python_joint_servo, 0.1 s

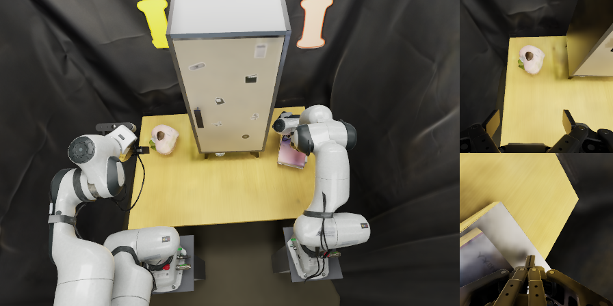R joints -2 55 -3 -97 -89 154 39, 691 -442 91, 40 -50 -77, 50 -59 64, 1. L joints 2 -64 7 -160 4 123 7, 347 378 572, 47 0 -88, -3 -100 -1, 90. Camera -134 17 1418, 46 -2 -89, -7 -100 -2
right.servo_j([-0.034, 0.952, -0.059, -1.695, -1.550, 2.690, 0.680])
right.gripper.move(0.001)
left.servo_j([0.042, -1.114, 0.116, -2.790, 0.063, 2.155, 0.126])
left.gripper.move(0.090)

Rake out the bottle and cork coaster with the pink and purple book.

right.servo_j([-0.024, 0.802, -0.067, -1.866, -1.576, 2.712, 0.723])
right.gripper.move(0.041)
